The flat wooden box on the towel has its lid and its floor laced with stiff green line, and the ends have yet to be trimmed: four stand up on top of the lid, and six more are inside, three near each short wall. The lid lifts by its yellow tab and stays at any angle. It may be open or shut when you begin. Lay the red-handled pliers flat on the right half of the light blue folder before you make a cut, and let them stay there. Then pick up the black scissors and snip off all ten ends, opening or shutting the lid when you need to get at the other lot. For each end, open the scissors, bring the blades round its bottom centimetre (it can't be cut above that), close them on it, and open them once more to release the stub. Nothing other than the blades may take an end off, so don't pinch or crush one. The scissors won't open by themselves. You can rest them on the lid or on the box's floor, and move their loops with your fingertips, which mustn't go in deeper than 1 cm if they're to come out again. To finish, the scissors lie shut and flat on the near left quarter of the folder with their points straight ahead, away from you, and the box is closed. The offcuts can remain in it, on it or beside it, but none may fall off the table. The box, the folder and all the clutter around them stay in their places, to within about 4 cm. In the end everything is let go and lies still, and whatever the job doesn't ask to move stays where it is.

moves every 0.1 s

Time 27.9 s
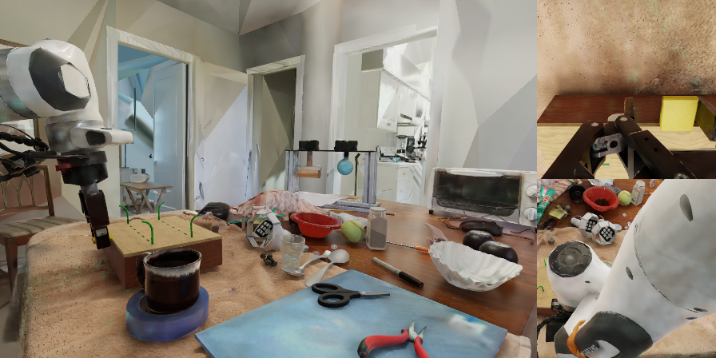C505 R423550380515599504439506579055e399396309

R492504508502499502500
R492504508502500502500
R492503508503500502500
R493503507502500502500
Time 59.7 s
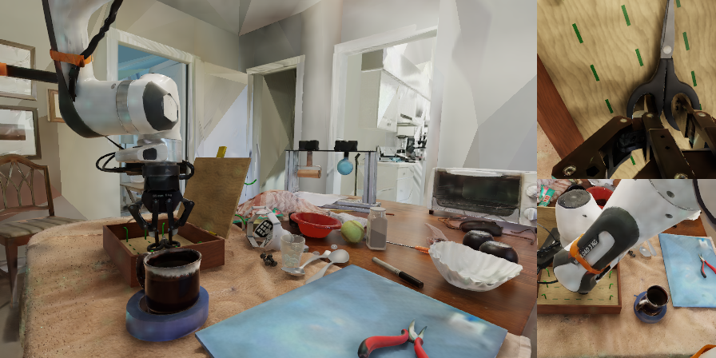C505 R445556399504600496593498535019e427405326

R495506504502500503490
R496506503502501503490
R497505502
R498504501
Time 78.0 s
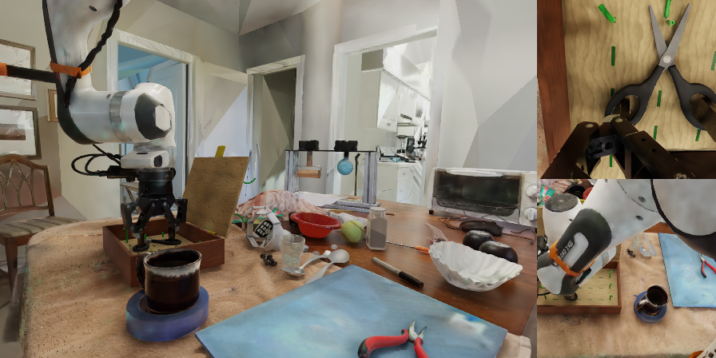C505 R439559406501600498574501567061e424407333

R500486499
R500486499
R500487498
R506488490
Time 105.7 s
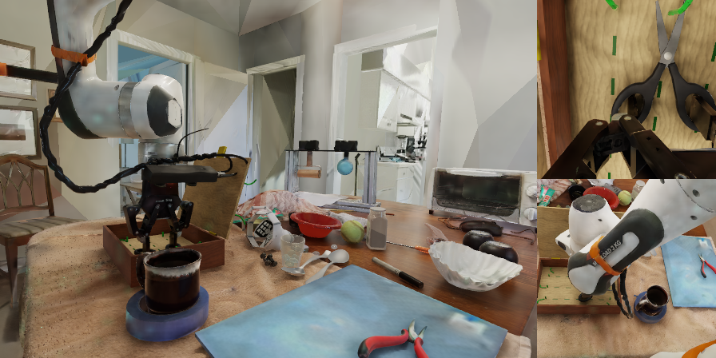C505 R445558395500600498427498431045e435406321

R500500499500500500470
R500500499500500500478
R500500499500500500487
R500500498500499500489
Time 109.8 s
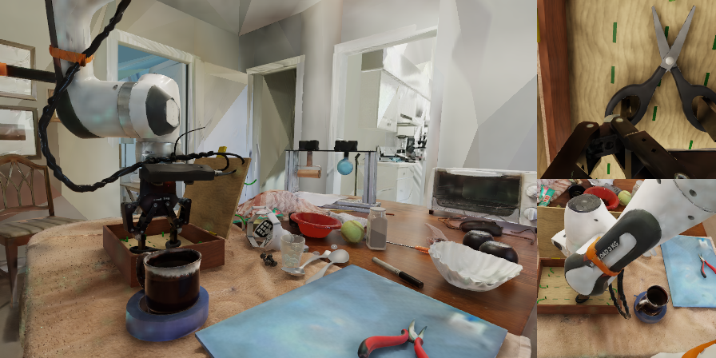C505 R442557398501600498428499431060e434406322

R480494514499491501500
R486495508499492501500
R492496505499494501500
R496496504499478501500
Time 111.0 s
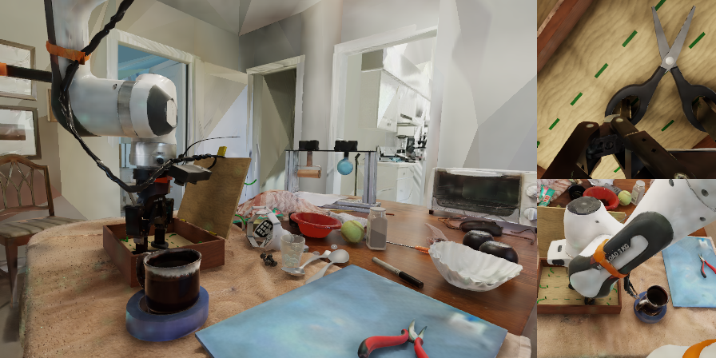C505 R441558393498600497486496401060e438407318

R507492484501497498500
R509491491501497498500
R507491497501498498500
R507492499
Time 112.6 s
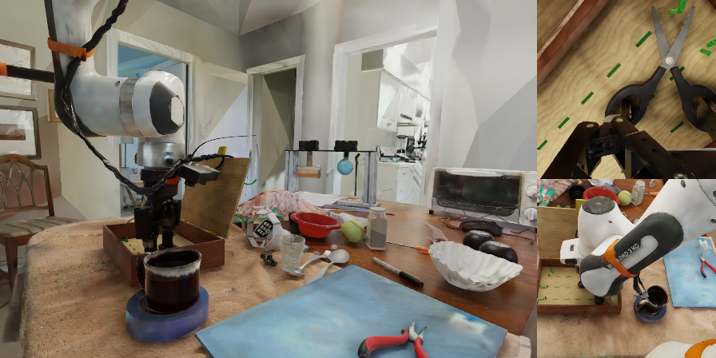C505 R447558390500600497489497401060e438406315

R500496501
R499497499
R498499498
R496500498
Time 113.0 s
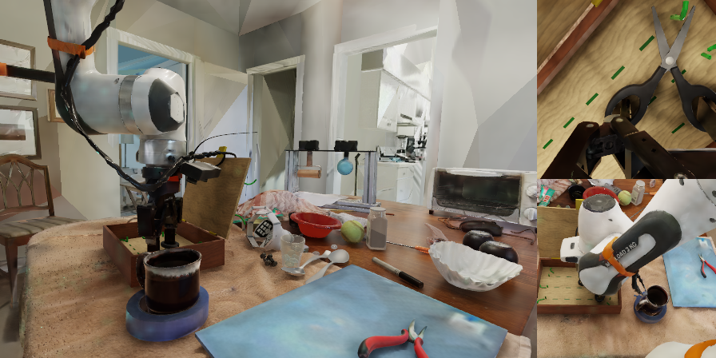C505 R448556390500600498489498401060e436405316

R496501498
R497501498
hold
hold
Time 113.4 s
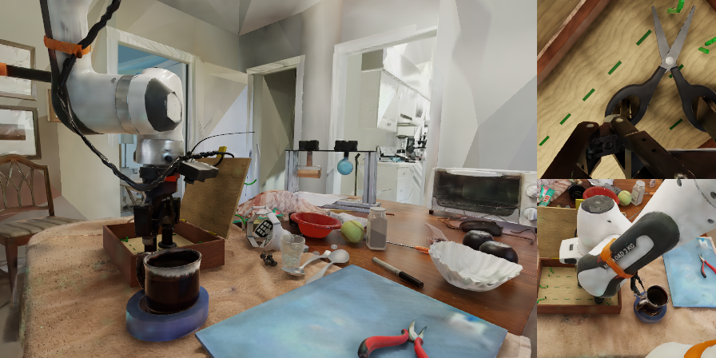C505 R447557390500600497489498401060e435405316

hold
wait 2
R501503500
R501504500
R501504500
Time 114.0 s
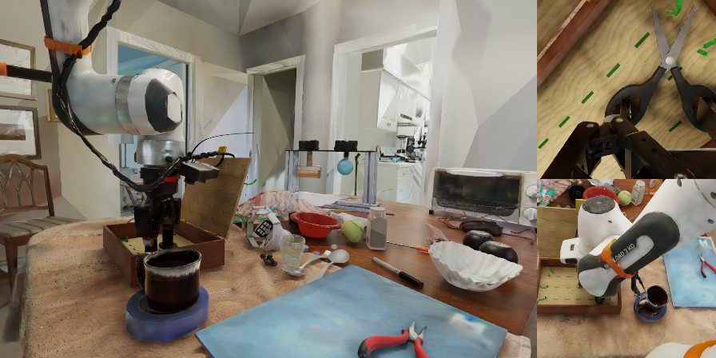C505 R447557389500600497488498401060e435405316

R500504501
R499503502
R499503502
R499502502
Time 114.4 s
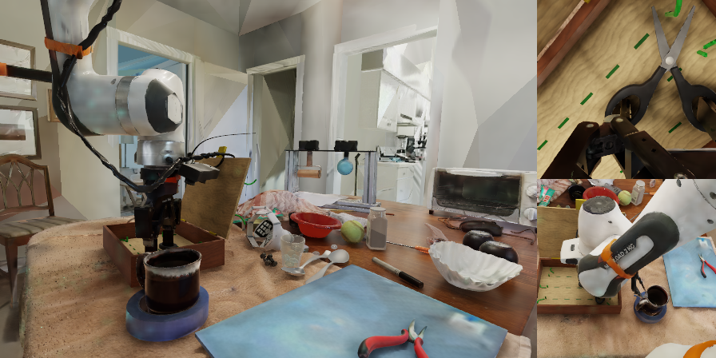C505 R447557389500600497488497401060e435405316

R499502502
R500502502
R499502502
R499502502
R499502502
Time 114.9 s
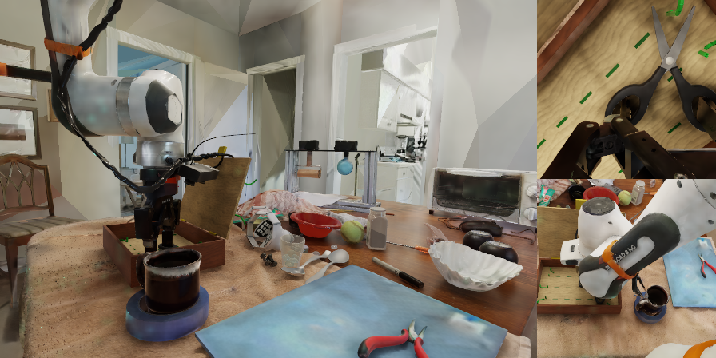C505 R447558389500600497490497401060e436405316

R500501502
R501500502
R501499502
hold
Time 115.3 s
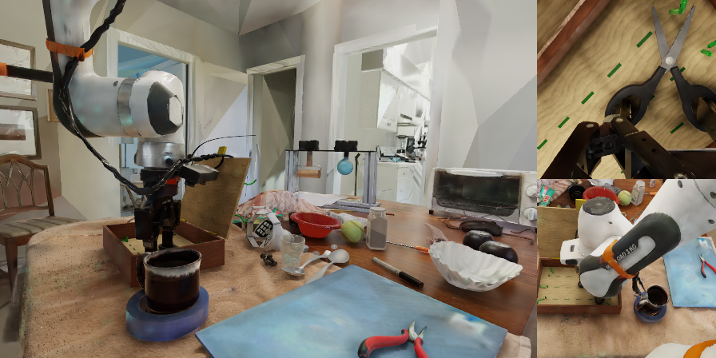C505 R447558390500600498489498401060e436405316

hold
hold
hold
R500500499499500500460
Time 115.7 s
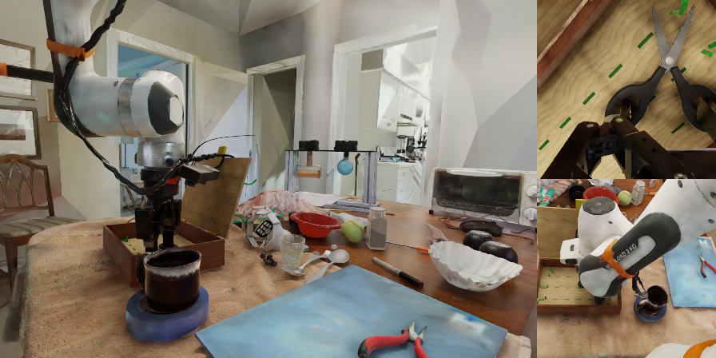C505 R447558390500600498489498401060e437405316

R500500499499500500460
R500500499499500500460
R500500499499500500470
R500500499499500500478
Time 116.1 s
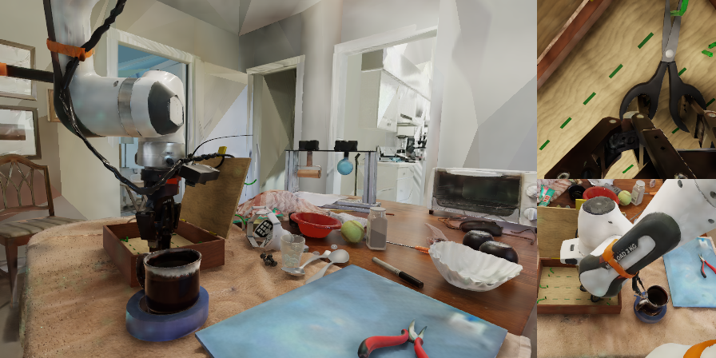C505 R447558390500600498489498401033e437405316

R500500499499500500487
R500500499499500500488
R500500499499500500489
R500500499500500500489
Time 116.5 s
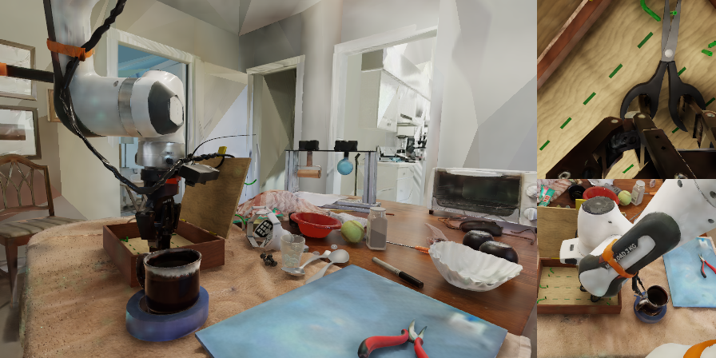C505 R447558390500600498488498401031e437405316

hold
hold
hold
hold
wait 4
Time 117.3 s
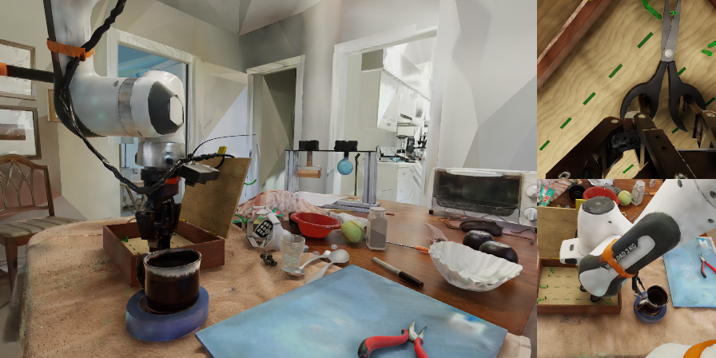C505 R447558390500600498488498401031e437405316

R502502498500500500518
R504505498500500500518
R505505498500500500518
R503505499500500500510
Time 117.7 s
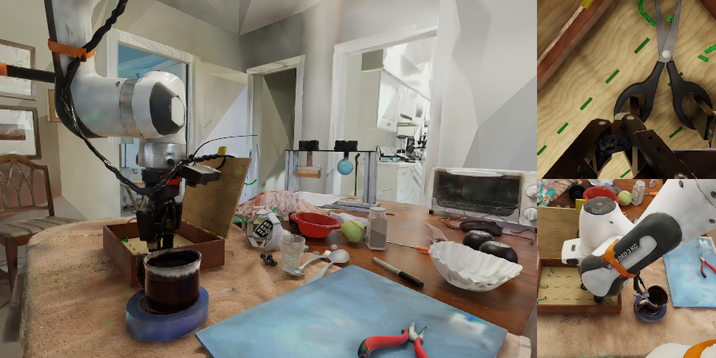C505 R448558389500600497488497401047e437406316

R501503501
R499502503
R499502503
R500502503
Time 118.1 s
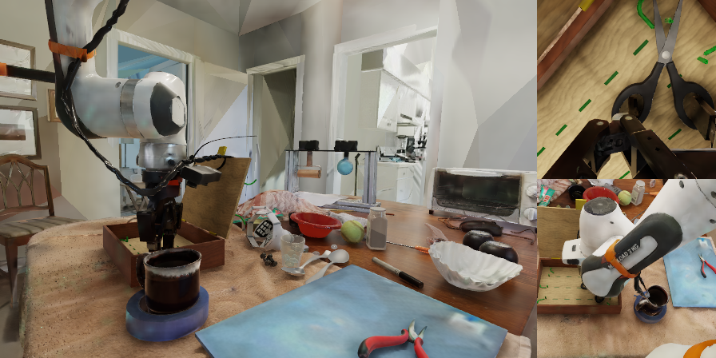C505 R448558389500600497489497401049e437406316

R500502503
R500502503
R499502502
R499501502
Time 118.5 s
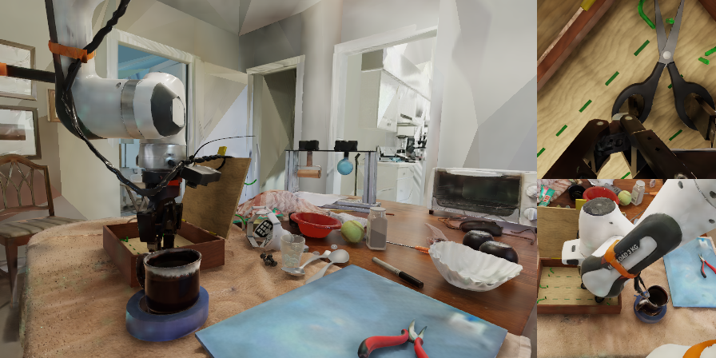C505 R448559389501600497489497401049e437406317

R499501502
R499501502
R499501502
R499501502
R499501502
R499501502
R499501502
R499501502
R499502502501500501512
R500502501501500501512
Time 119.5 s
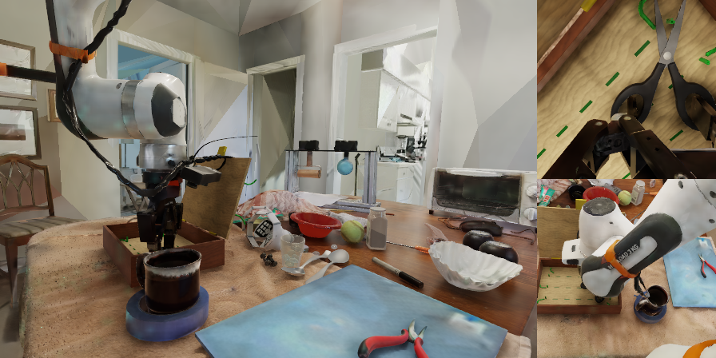C505 R449559389501600497488497401054e437406317

R500502501501500501511
R499501501
R498494501
R497487502
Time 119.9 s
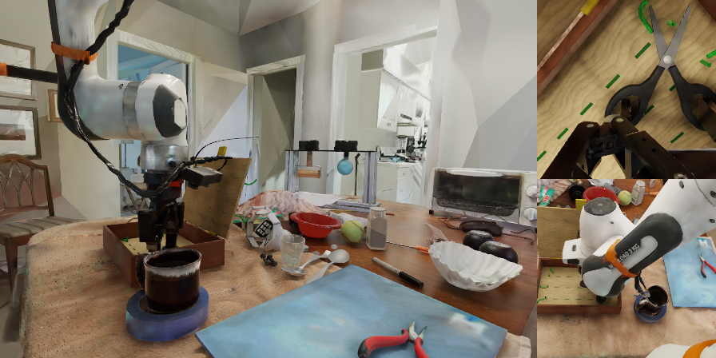C505 R449559389500600497488497401060e438406317

R490487503
R485488502
R487491498
R488493495
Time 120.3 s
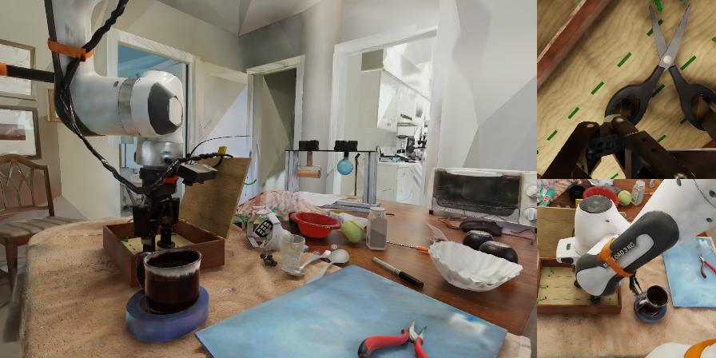C505 R444557392498600499488499401060e437406316

R489493492
R490493492
R492493492
R497496492498500497500
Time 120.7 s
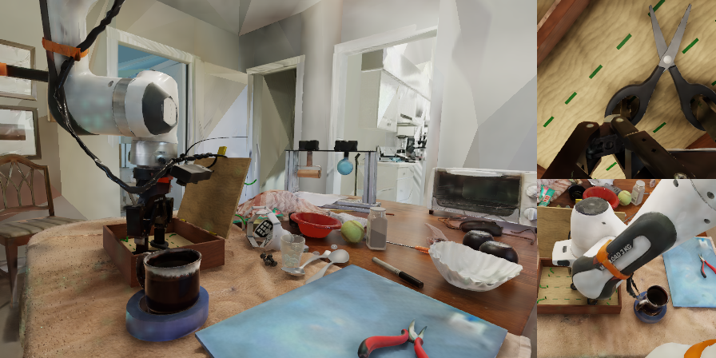C505 R441557392497600499489498401060e437406317

R500499492498501497500
R502502492498501497500
R502503492499501497500
R502501493499500497500
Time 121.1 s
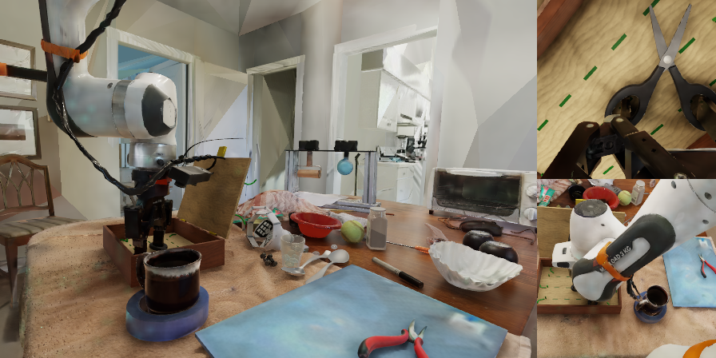C505 R441558391498600497488497401060e437406317

R501499495
R501498496
R501497497
R501497497
R501497497
R501497497
R501497497
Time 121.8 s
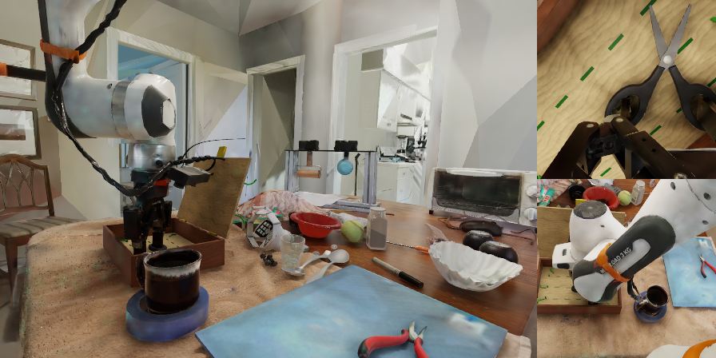C505 R441559391498600497488497401060e437406318

R502497498
R502498499
R501498500
hold
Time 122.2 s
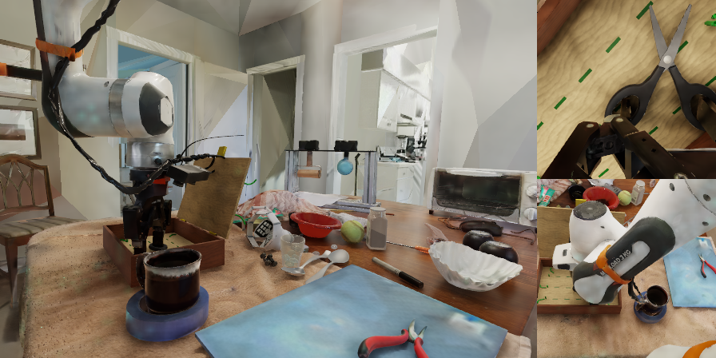C505 R442558390500600497489497401060e435405318

hold
hold
hold
hold
R499501500500500501460
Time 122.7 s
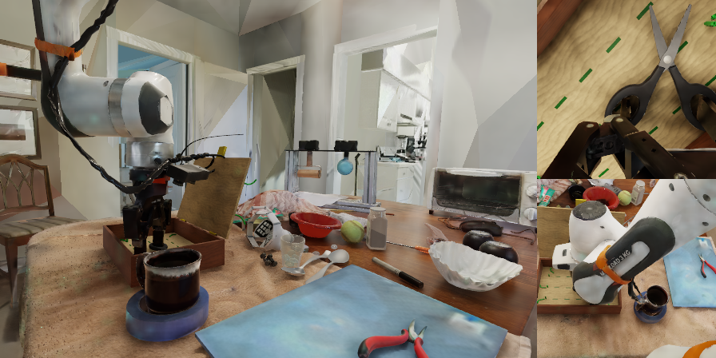C505 R442558390501600497489497401059e434405318

R499501500500500501460
R499501500500500501460
R499501500500500501465
R499501500500500501473
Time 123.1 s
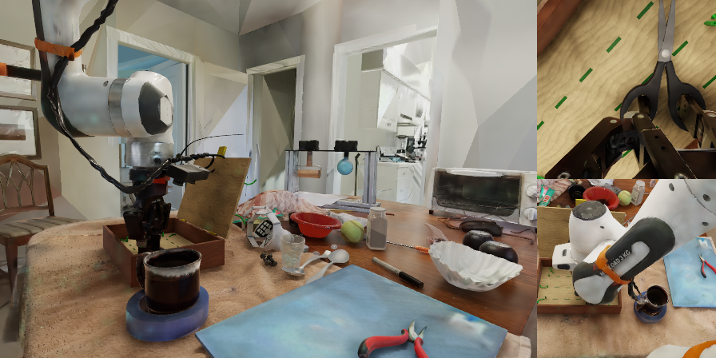C505 R441558390501600497489497401028e434405318

R499501500500500501482
R500500500500500500490
R500500500500500500495
R500500500500500500495
R500500500500500500495
R500488500
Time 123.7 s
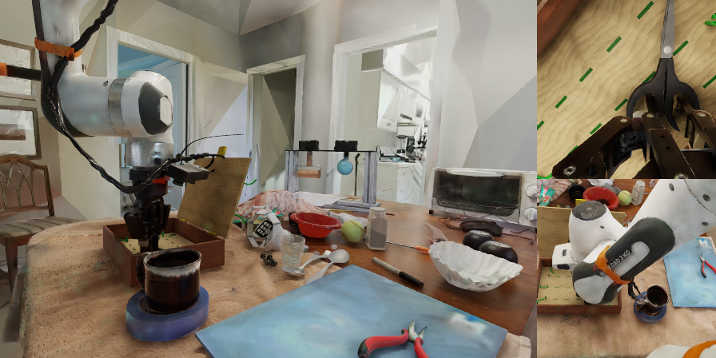C505 R441558391500600497488497401019e434404317

R500475501500501500490
R502462500500508499490
R507453496498514496490
R515444497496517494490
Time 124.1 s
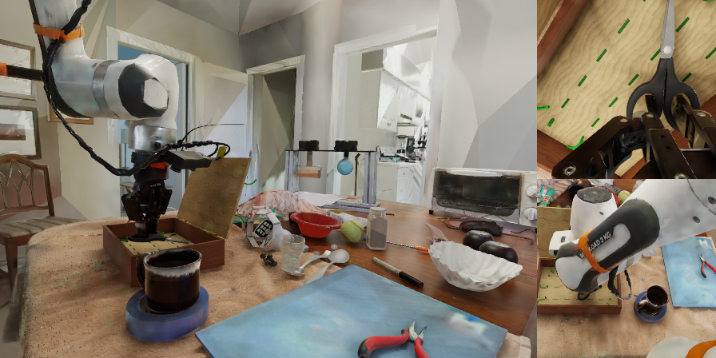C505 R439549394493600501478499402019e423401315

R520437500495518492490e359489509
R524425512495516491490e377497504
R520434518498509491490
R518431525499505493490
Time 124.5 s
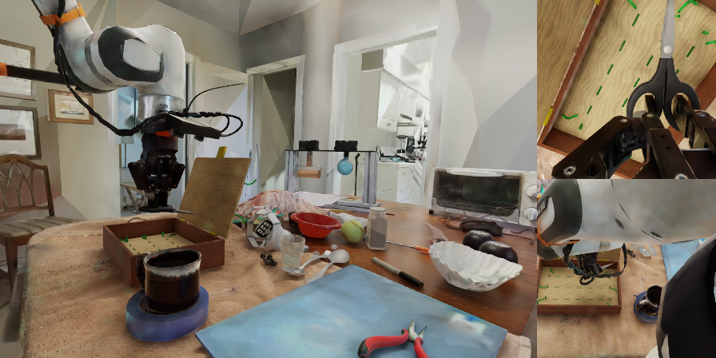C505 R444533396499600498462497408019e395398316

R515433525499505497490
R517429528499507500490
R519424533500509501490
R519423535500510501490
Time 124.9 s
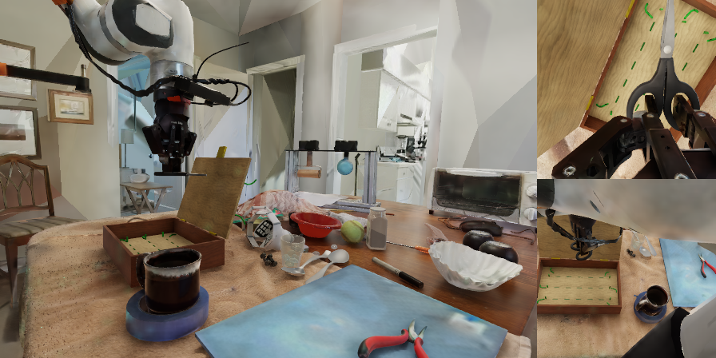C505 R449515404501600498456499410019e388399316

R528431539500509501490
R536439541499508501490e563495502
R540457540499505502490e595497498
R540473541499504504490
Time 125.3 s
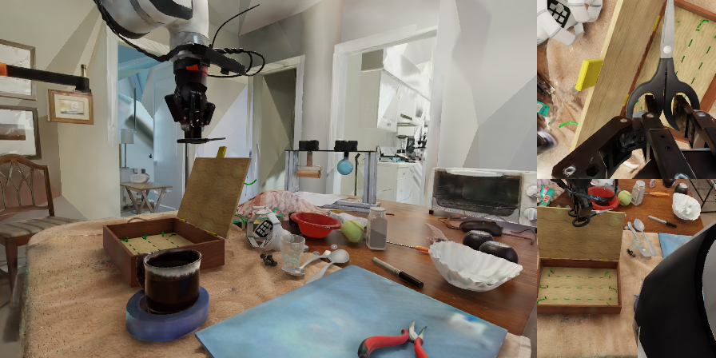C505 R459498415507600497450501414019e398398317

R539487540500503507490
R528498532500502508490e612517496
R528502531500502508490e601525502
R531501532500501507490
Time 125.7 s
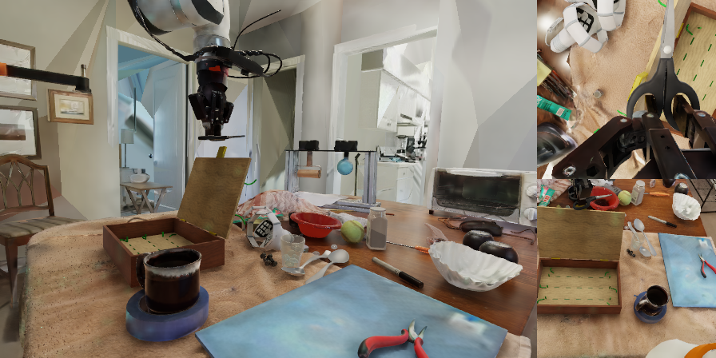C505 R467497422504600497448500414019e422400316

R536498535500501505490
R530498529500501504490
R530507528499501503490
R532514527498501502490
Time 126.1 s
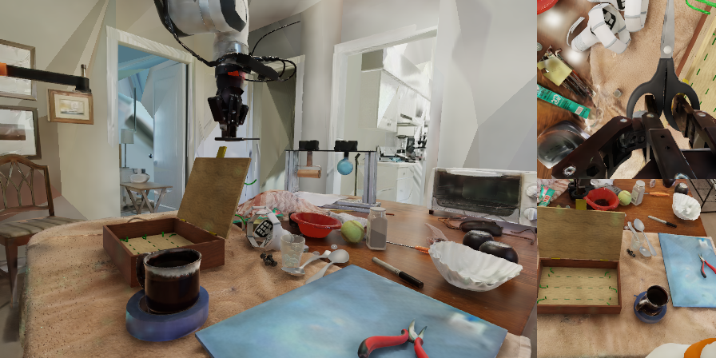C505 R477497431501600499449500414019e440408319

R530515524
R520525514498501501490
R509533504498501501490
R494520490497501500490
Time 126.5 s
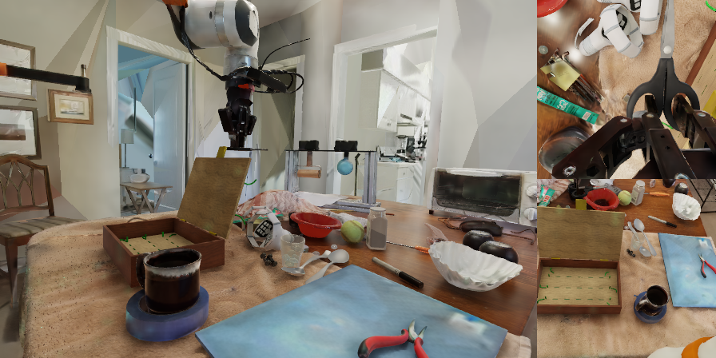C505 R480504435498600499449498414019e447413323

R483505482
R480493478499501498490
R474487470499501497490
R472486463498502496490e442462479
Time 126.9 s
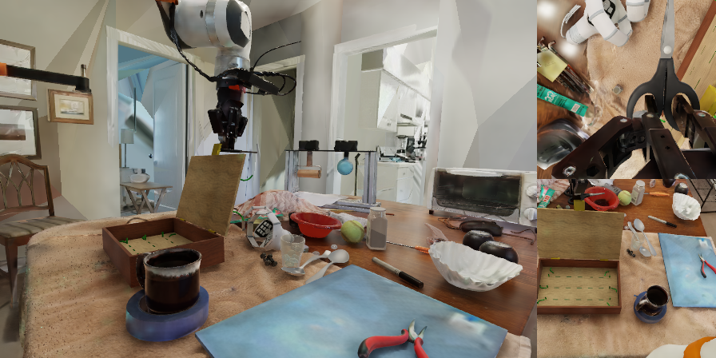C505 R473503432496600499449497414019e444411320

R474489461498502496490e437463482
R472494458497501495490
R471497456497500495490
R475500459497499495490
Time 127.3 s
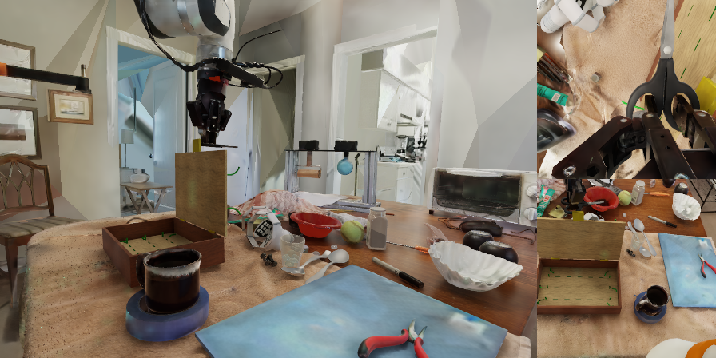C505 R462501425494600500447497415019e428402316

R476504457497499494490
R477507457497499493490
R481507460497500492490e391496508
R484511460497500490490
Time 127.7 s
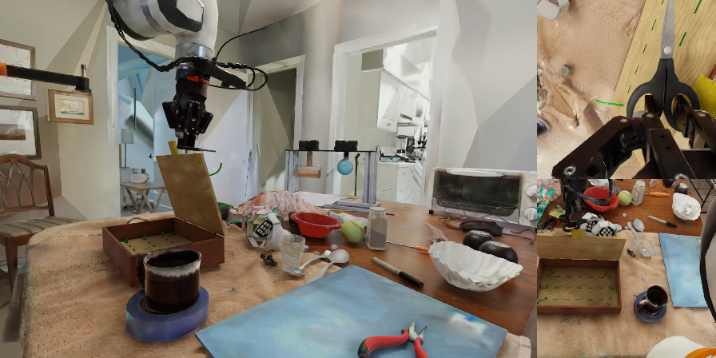C505 R451504416493600498447495415019e404398317

R483514462498499491490
R484513467500499493490
R484520471500498495490
R485527474501498496490
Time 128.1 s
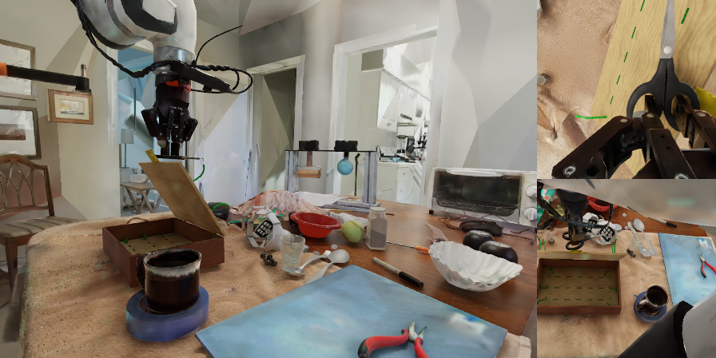C505 R445510407498600496447496416019e388399316

R487527479501498497490
R489533482
R490537485e504499497
R491535489e511498500
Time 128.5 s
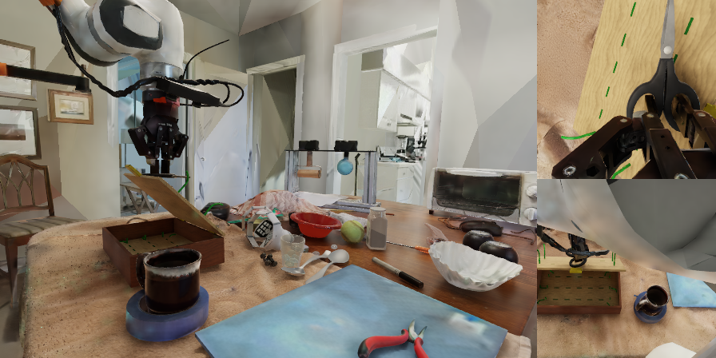C505 R442520402500600496447497416019e384399315

R491538494
R493539498
R496538501
R499536503
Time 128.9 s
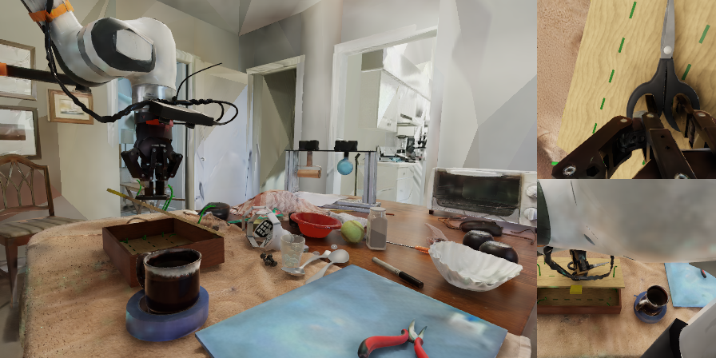C505 R441531399502600496448498415019e391399317

R501533506
R501529509502500503490
R499522511503500504490
R497517513504501506490
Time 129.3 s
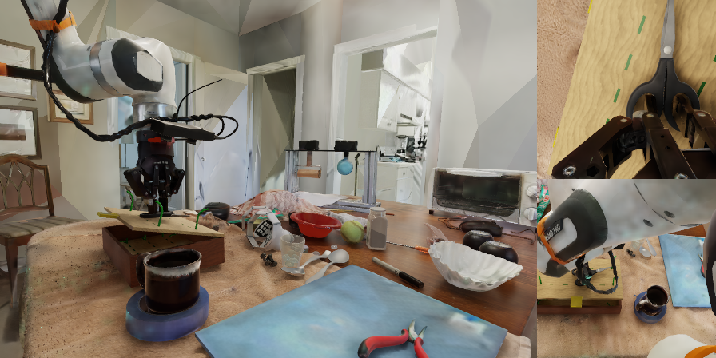C505 R443539398506600494448498414019e409398317

R496516512504501507490
R497514510503501506490
R498511510502500504490
R500508509
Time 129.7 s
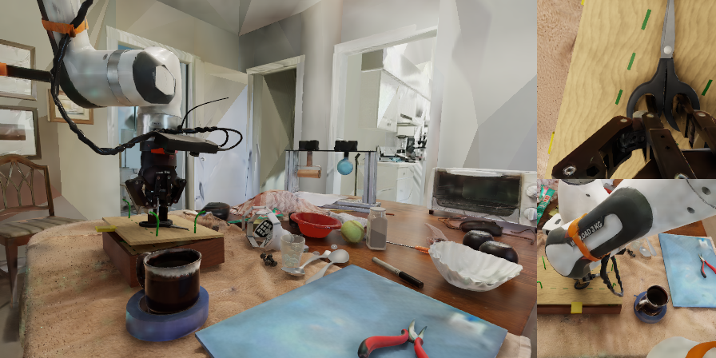C505 R442544398500600496447496415019e424401315

R501507509
R502507508
R502507507
R502504507
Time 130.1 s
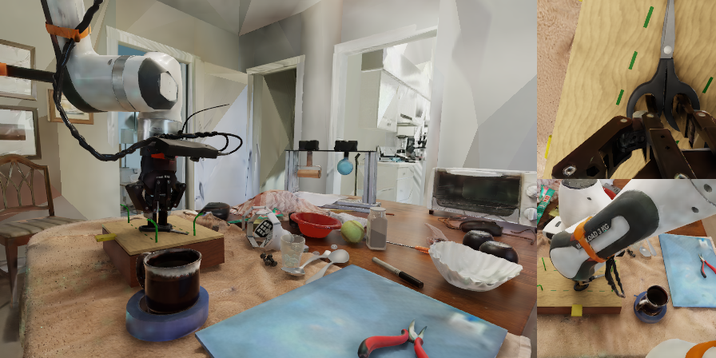C505 R442546399499600496448496415019e428402315

R502502507
R501501507
R501501507
R501501506
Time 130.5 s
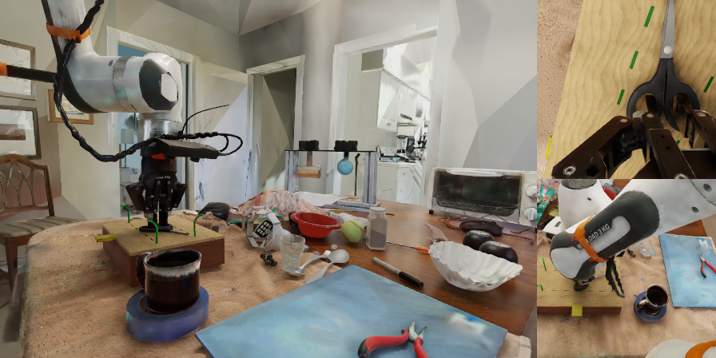C505 R442546399500600496447497415019e429402316

R501501506
R501501505
R501501505
R501501504
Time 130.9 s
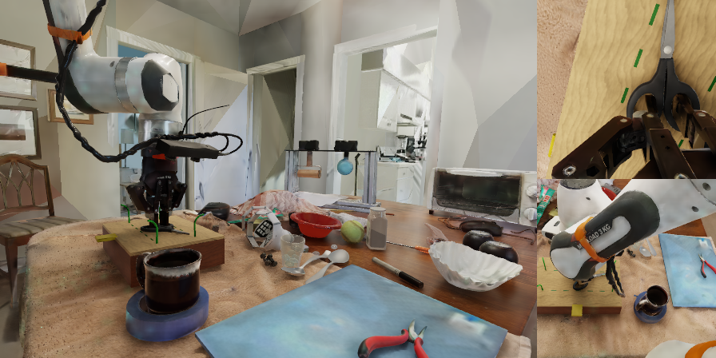C505 R443546400500600497448497415019e430402316

R500501503
hold
hold
hold
